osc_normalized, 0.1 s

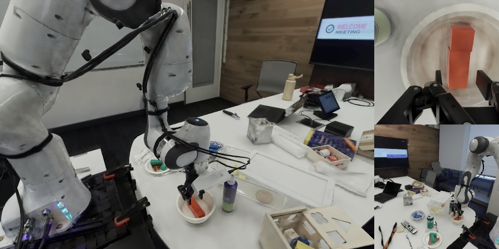R 409 -95 64, 0 1 -100, -100 1 0, 50. Camera 136 -516 652, 45 77 -46, 86 -51 -2

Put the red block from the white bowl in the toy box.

[-0.007, 0.003, -0.028, 0.000, 0.000, 0.000, -0.12]
